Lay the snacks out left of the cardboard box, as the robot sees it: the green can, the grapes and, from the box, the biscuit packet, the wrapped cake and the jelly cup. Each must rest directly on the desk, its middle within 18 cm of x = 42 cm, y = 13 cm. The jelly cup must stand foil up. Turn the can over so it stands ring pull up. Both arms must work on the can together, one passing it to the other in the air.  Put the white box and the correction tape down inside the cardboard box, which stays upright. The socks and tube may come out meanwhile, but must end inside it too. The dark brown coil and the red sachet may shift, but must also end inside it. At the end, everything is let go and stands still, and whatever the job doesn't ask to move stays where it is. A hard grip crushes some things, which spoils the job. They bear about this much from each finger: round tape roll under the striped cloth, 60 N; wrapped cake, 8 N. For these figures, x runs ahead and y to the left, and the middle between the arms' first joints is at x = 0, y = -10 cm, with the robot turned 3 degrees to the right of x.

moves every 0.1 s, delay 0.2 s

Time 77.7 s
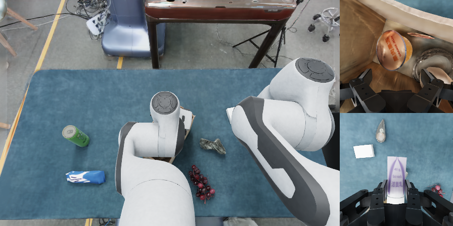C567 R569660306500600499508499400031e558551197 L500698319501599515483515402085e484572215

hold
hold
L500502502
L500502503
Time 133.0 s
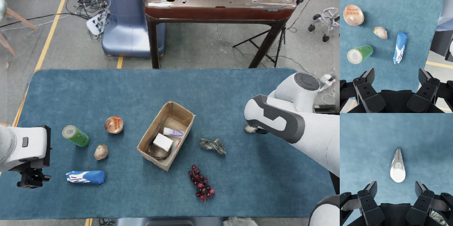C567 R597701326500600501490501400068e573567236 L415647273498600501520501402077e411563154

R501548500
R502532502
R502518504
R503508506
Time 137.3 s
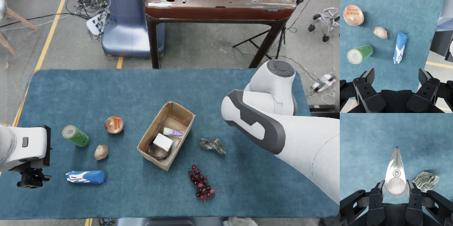C567 R569684323500600497480497402037e562559225 L415647273499600501520501402077e411563154

R413467472503512500490
R408481472503512500490
R408488472503512500490
R409490473503512500490
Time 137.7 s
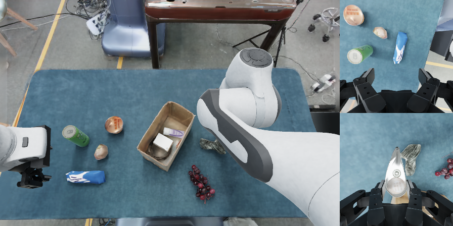C567 R545671319500600497470498405037e557555214 L415647273499600501520501402077e411563154

R411490474503512501490
R412489476503512501490
R419495481503511501490
R425500486503510501490
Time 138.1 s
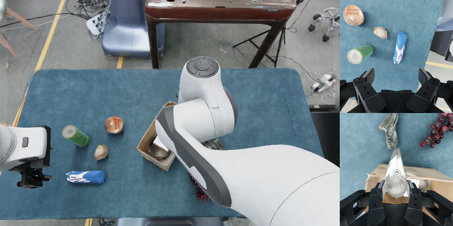C567 R516671311501600497460498408037e552555213 L415647273499600501520501402077e411563154

R449520494503507501490
R471538502503505500490
R490552507503503500490
R499559508503501499490
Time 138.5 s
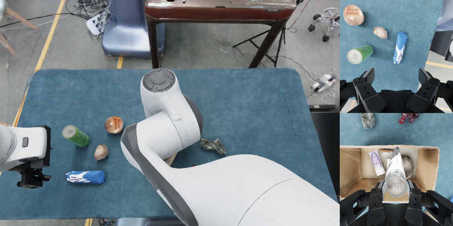C567 R495673305499600497452497412037e548556215 L415647273499600501520501402077e411563154

R501555507503500499490
R501548505504500499490
R500539504504500500490
R499532503505500500490
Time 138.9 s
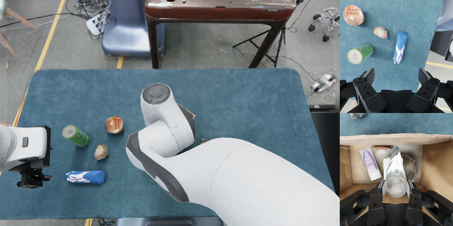C567 R494694306500600496450496413037e545562227 L415647273499600501520501402077e411563154

R498523503505500500490
R498516503505500499490
R498506503505500499490
R497497503505499500490
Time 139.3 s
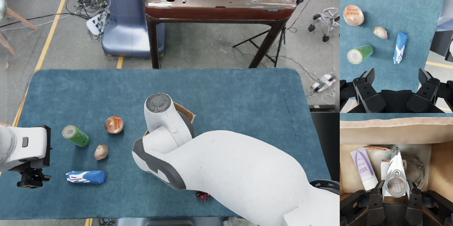C567 R494705306500600495450496414037e543566234 L415646273499600501520501402077e411564154

R497492504505499500490
R497492504505499500490
R497492504505499500517
R497492503505499500517
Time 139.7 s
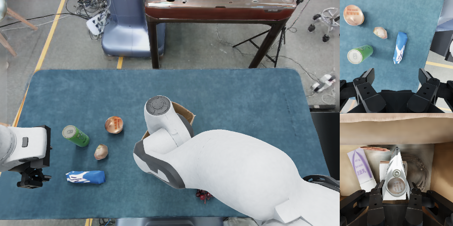C567 R494707306500600496450496414037e543567235 L415646273499600501520501402077e411564154

R497493502504500500517
R499493500502500500512
R501494498
R503495498
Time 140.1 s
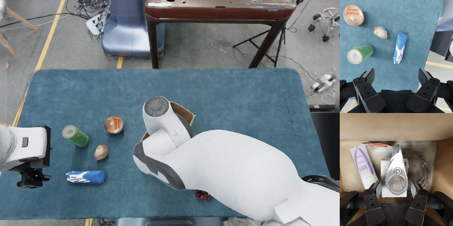C567 R493706307500600499450499413054e543567235 L415646273499600501520501402077e411564154

R503495497
R503495497
R502497498
R502498499
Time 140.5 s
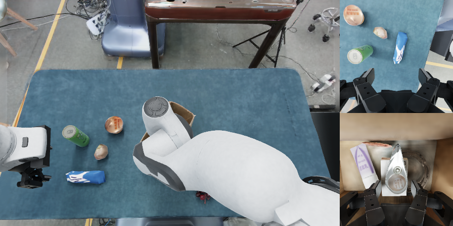C567 R493706307500600500450500413054e543567234 L415646273499600501520501402077e411564154

hold
hold
hold
hold
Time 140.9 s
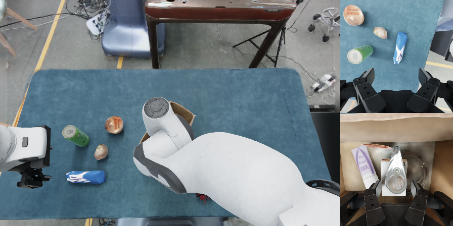C567 R494705306500600500450500413054e543566233 L415646273499600501520501402077e411564154

hold
hold
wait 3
R499486500
R499470500
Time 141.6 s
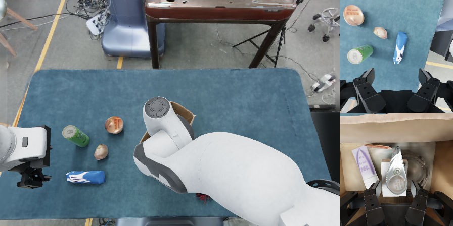C567 R494705306500600500450500413054e543565233 L415646273499600501520501402077e411564154

R499450501
R499434501
R498425500
R497424499
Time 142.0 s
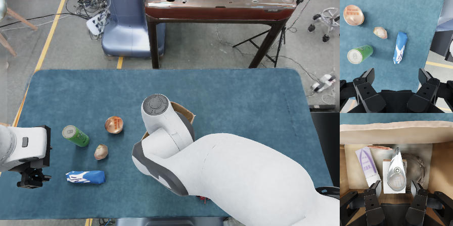C567 R494699307502600500450501413054e544563230 L415646273499600501520501402077e411564154

R507431498500497503531
R516439497499495503531
R540462497498491503530
R561482496498488504518
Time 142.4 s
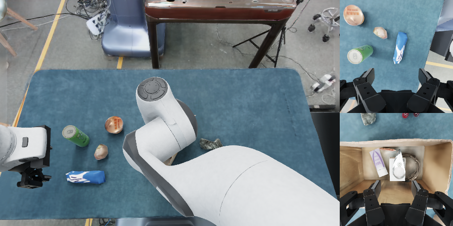C567 R496677307503600501450503413061e547557218 L415646273499600501520501402077e411564154

R576496495498485504506
R584502493498484504500
R583501492500484504500
R580498493501484505500
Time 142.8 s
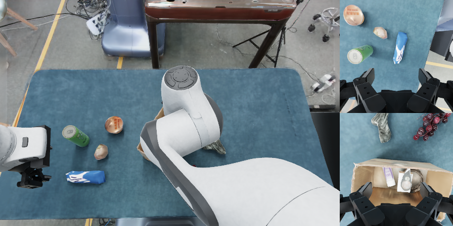C567 R514671308504600499461501408085e551554209 L415646273499600501520501402077e411564154

R575503494502484505500
R571510494502484505500
R549531496502488505500
R529550497502491504500
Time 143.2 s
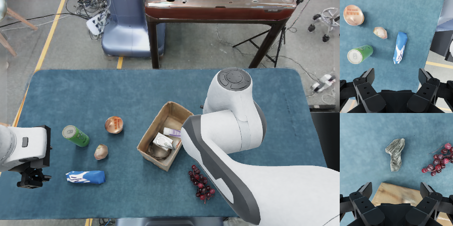C567 R542672306504600498476499403085e556552205 L415646273499600501520501402077e411564154

R509555499501495504500
R499555502501496504500
R496539506500497503500
R497523509501498503500
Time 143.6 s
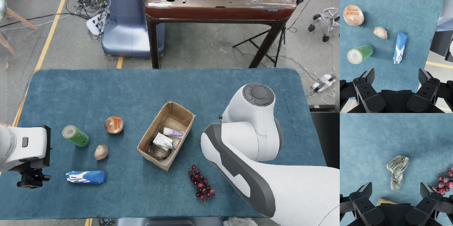C567 R554683304502600499483500401085e558553207 L415646273499600501520501402077e411564154

R498510509501498502500
R499502510502498502500
R499500510502498502500
R499500510502498502500
